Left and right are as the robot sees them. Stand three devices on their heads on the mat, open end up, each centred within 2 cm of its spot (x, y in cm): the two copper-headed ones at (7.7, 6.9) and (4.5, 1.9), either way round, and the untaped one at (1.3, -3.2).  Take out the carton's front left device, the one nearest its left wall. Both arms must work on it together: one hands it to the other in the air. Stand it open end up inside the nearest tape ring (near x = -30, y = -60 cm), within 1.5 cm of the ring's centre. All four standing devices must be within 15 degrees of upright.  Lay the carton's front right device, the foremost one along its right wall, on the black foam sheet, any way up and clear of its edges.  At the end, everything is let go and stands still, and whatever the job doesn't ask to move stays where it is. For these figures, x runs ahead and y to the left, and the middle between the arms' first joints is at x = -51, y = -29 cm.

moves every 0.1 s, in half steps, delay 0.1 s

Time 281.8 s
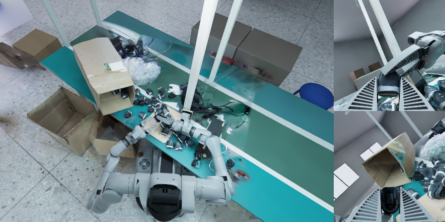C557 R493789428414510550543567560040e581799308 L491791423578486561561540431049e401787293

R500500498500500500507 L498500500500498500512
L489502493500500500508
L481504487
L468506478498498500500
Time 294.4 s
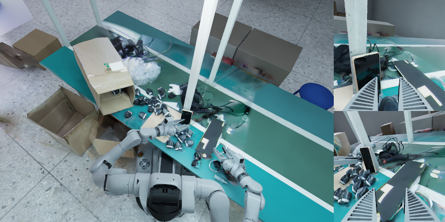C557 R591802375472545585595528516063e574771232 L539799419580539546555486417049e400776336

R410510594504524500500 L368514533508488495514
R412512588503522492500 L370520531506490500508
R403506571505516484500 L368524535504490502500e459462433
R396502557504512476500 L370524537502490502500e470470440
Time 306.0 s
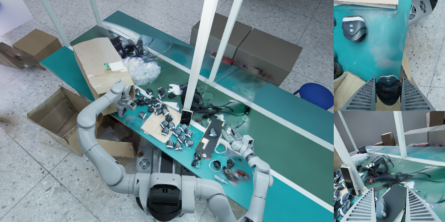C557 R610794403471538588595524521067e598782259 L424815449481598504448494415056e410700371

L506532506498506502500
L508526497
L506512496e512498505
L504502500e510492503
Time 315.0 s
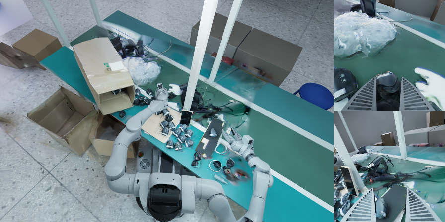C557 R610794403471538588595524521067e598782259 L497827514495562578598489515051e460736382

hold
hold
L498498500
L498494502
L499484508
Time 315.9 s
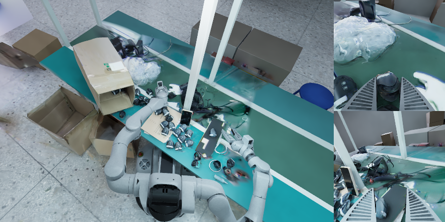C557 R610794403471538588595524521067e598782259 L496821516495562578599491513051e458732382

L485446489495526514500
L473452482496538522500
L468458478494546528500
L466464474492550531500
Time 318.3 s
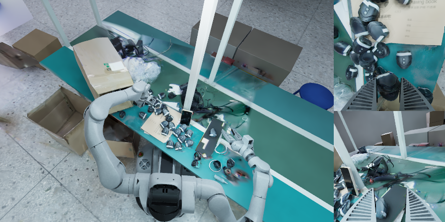C557 R610794403471538588595524521067e598782259 L460801457486595527445516418051e432679371

L448524417479530550500
L449528425479528548500
L451532431479526546500
L458540449484522533500e571508505
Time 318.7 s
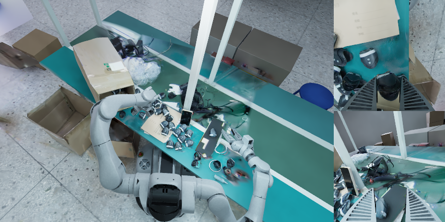C557 R610794403471538588595524521067e598782259 L449806442459589520430484430051e443677371

L465548464488516525500e565514506
L481542487495510512500
L488544497496504504500
L492528501
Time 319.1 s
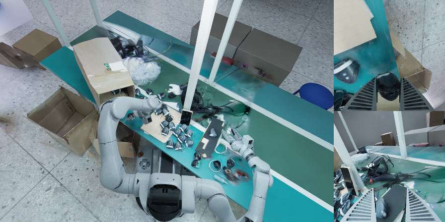C557 R610794403471538588595524521067e598782259 L442814437448583519428469438051e453680373

L498512500e514504501
Le514498497
L504500498
L504500496
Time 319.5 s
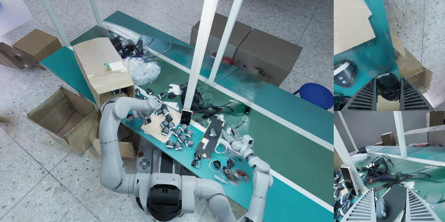C557 R610794403471538588595524521067e598782259 L441816438448583519428468439051e454682373

L502502496
L502502496
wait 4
L492508507
L483514513
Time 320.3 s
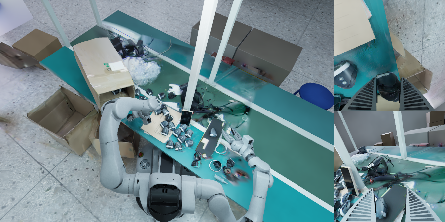C557 R610794403471538588595524521067e598782259 L441817437448583518428468439051e454682374

L479522515
L481524515e511518507
L489524509e516516505
L498520504
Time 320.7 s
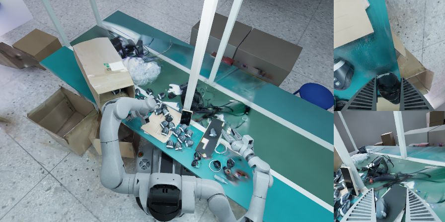C557 R610794403471538588595524521067e598782259 L438820440448583518428468438051e455685375

L498516500
L498510500
L498506500500498500514
L498504502500498500514
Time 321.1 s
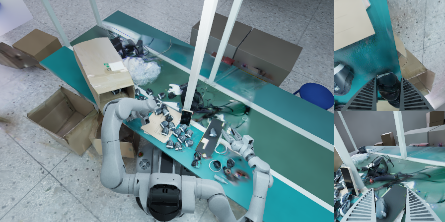C557 R610794403471538588595524521067e598782259 L438823440448584518428468439053e456686375

L498504500500500502510
hold
hold
L496500498
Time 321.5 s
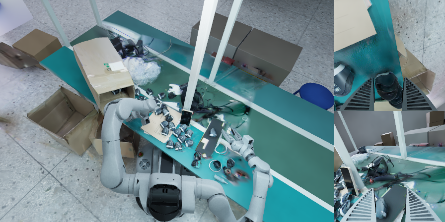C557 R610794403471538588595524521067e598782259 L438823440448583518428468439064e456687376

L496500498
L496500500
hold
hold
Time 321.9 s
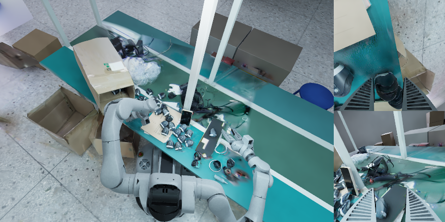C557 R610794403471538588595524521067e598782259 L438824440448583518428468439064e456687376

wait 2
L506490502
L514482501
L528466498502498498500
L536458494
L540456497503492490500
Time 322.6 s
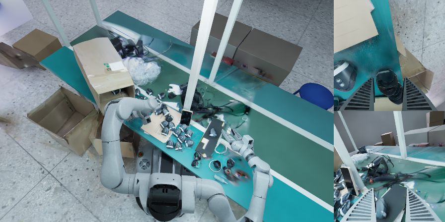C557 R610794403471538588595524521067e598782259 L441819440447583518428468438064e457684374

L542458501505484484500
L543464511506472474500e487474487
L546470521508464467500e477480492
L546476531511460461500
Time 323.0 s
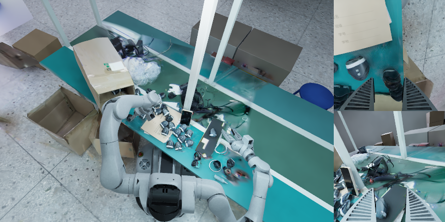C557 R610794403471538588595524521067e598782259 L449812440457589514434479427064e454680372

L546482531511456457500
L544484531511454457500
L544484531511454457500
L539482539511456457500
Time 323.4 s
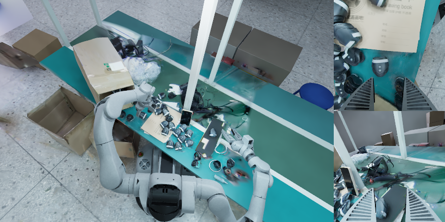C557 R610794403471538588595524521067e598782259 L459808446480597511457501410064e445678372

L534478552511456459500
L525470572509458463500
L516464589508460465500
L521468601508460465500
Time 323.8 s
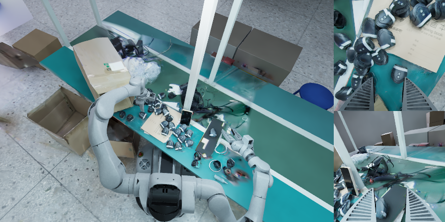C557 R610794403471538588595524521067e598782259 L465803458503599516487516402064e437681373

L529476600508458467500
L552498585508456467500
L573516571510454467500e502552524
L590536554508452465500e491554521
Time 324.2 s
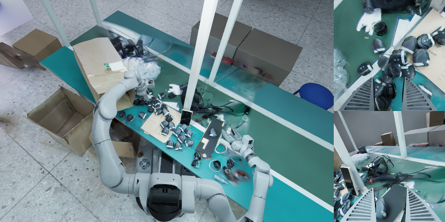C557 R610794403471538588595524521067e598782259 L475797478520594527521522405064e438689377

L591556540506450466500
L595560536508450465500
L601558535508450465500
L595558534506452468500
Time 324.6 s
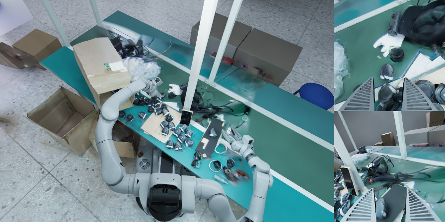C557 R610794403471538588595524521067e598782259 L496804489532584543558519421064e437700381

L594558532506456470500
L584548526506464474500e513586513
L574542521506470478500e517580509
L536538506501482488500
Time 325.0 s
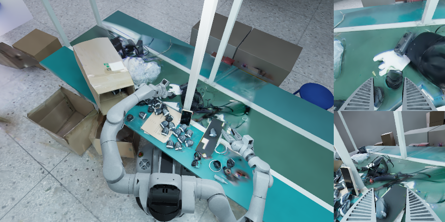C557 R610794403471538588595524521067e598782259 L513811497533575558581509442064e439714383

L518520497500494494500
L504498502
L504496502
L502496502
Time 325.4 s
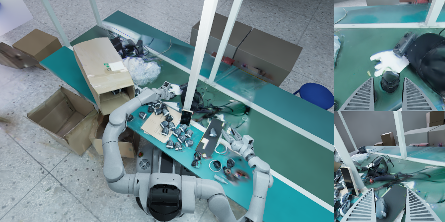C557 R610794403471538588595524521067e598782259 L516815496533573559584506446064e440719384

L502496502
hold
hold
hold
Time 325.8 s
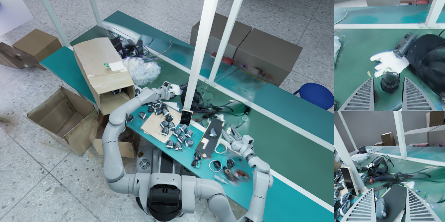C557 R610794403471538588595524521067e598782259 L516814497533573560584506446064e440720384

hold
L506514506500502498500
L511530513500504494500
L513544517502506496500
L513550519502504496500
L515546515
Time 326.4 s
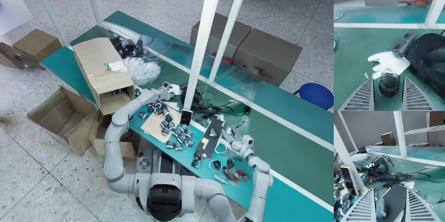C557 R610794403471538588595524521067e598782259 L518820500537571559583502445064e444723384

L513540511
L511526507
L506516504
L504510502
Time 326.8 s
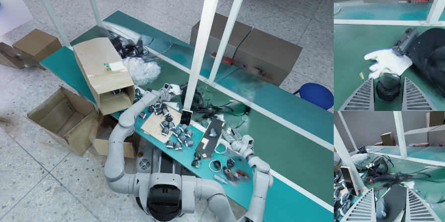C557 R610794403471538588595524521067e598782259 L520826502538571559583501445064e452727384

L502508502
L502504502500502502495
L502502500500502502495
L500500500500502502494
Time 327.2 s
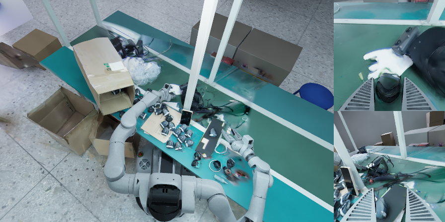C557 R610794403471538588595524521067e598782259 L520827502538571559583501445061e454727384

L498500500502502502494
L498500500502502502494e494504500
L498500502500500502494
L498502500500500500494
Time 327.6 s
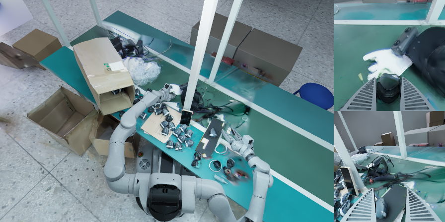C557 R610794403471538588595524521067e598782259 L520827503538571559583502444052e454727384

L502502496500502500494e494502500
L500502498500500500495
L500502500500500500495
L500502500500500500507
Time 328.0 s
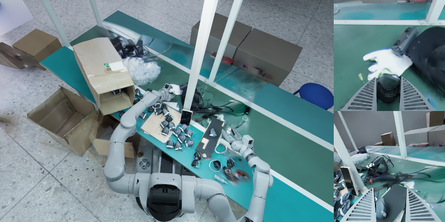C557 R610794403471538588595524521067e598782259 L520827503538571559583502444050e454728384

hold
hold
L500498500
L500494500
L502480500
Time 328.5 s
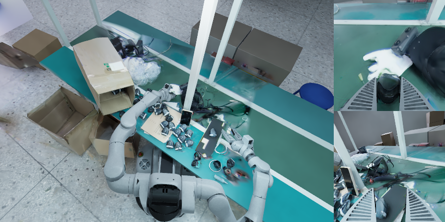C557 R610794403471538588595524521067e598782259 L520827502538571559583502444050e454727384

L504466502
L499446492500504502500
L494436478498510506500
L477428455497522514500
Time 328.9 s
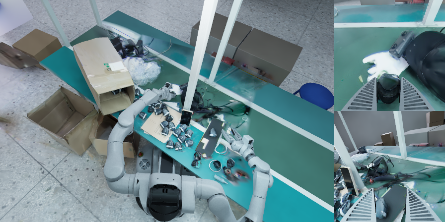C557 R610794403471538588595524521067e598782259 L521821500539572558581504441050e449723384

L463426434497532520500
L450428413498540528500e413428486
L443430402498546532500
L441436394496548532500
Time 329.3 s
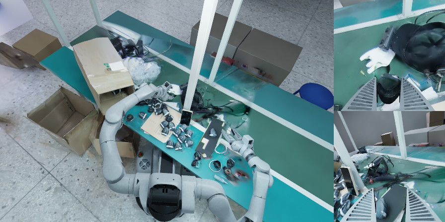C557 R610794403471538588595524521068e598782259 L514809484539580545562513423050e436710382

L441432398498548532500
L443432406502548534500
L446436412504548536500
L446444418508548536500e459438461
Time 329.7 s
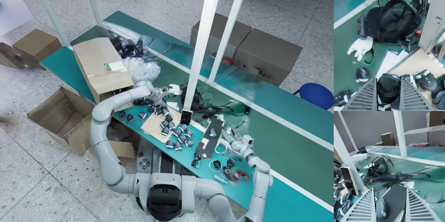C557 R610794403471538588595524521068e598782259 L502801462530590531528523407050e426694376

L444450422512548535500e457446459
L437476422513544537500
L435486432515542539500
L432504441517542541500
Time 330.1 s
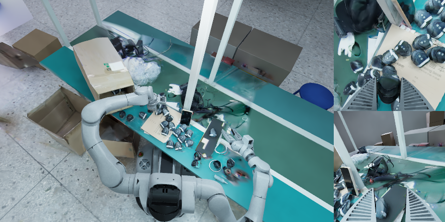C557 R610794403471538588595524521068e598782259 L489796446514594530489532406050e420683369

L426520443517540543500
L424532443517540545500
L422536447519538545500e508484493
L429540455519536541500e518494503
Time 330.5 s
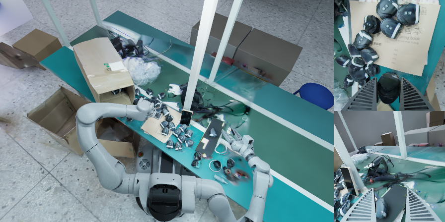C557 R610794403471538588595524521068e598782259 L472802435494592540453532418050e420677365

L429548455515532539500
L444546472512526529500
L457548485509520521500
L474546496505512512500
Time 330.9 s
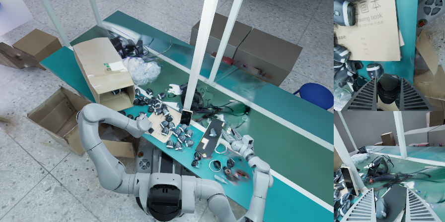C557 R610794403471538588595524521068e598782259 L457812428481584551431526432050e425677367

L486544501502506504500
L496524504
L502508502
L506498504
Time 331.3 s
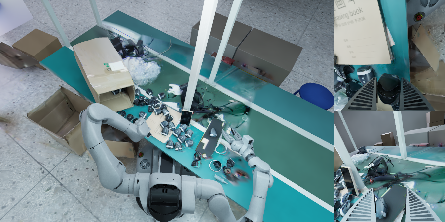C557 R610794403471538588595524521068e598782259 L453819428479582553428524435050e428682371

L506498502
L506498502
L506498502
L504500502
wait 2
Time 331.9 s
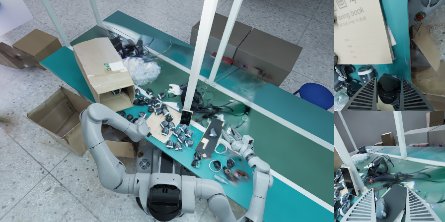C557 R610794403471538588595524521068e598782259 L454819428480582553428524435050e428682371

hold
L492508505
L485514511
L481522513498500500500
L483524513
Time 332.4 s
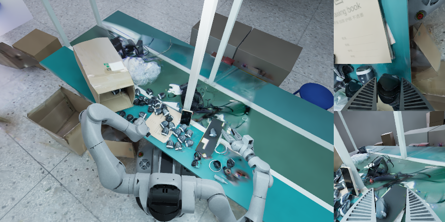C557 R610794403471538588595524521068e598782259 L452820430480582553428524435050e427683371

L489522509
L494520502
L498516500
L498510500
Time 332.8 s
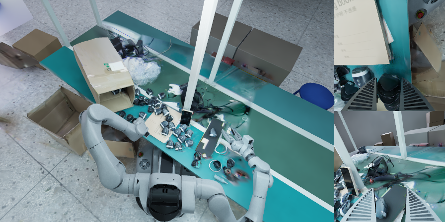C557 R610794403471538588595524521068e598782259 L450824431480582553428524435050e427685372

L498506502500500500519
L498504502500500500519
L496502500500500502513
Le508496501
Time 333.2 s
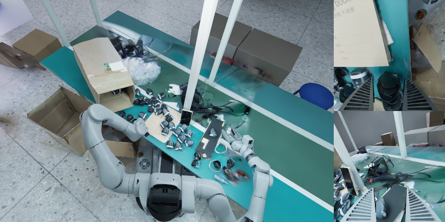C557 R610794403471538588595524521068e598782259 L450825431480583553428524435067e427686373

hold
L494500498
L494500500
L494500498
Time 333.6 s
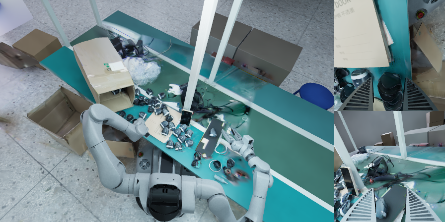C557 R610794403471538588595524521068e598782259 L451825431480582553427524436069e428686373

L496502498
hold
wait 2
L502492494
L503484490500498498500
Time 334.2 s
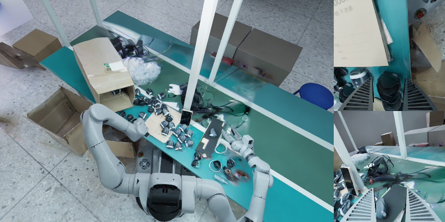C557 R610794403471538588595524521068e598782259 L450825431480582553427524435069e428685373

L507472483
L509464479
L512450475
L512438475
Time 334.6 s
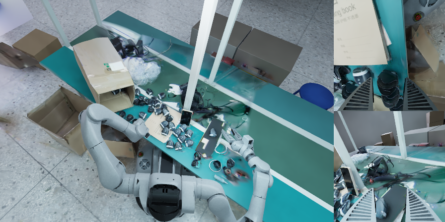C557 R610794403471538588595524521068e598782259 L451820427480583552428524435069e427681370

L511424479
L511416481
L511418487
L509426491
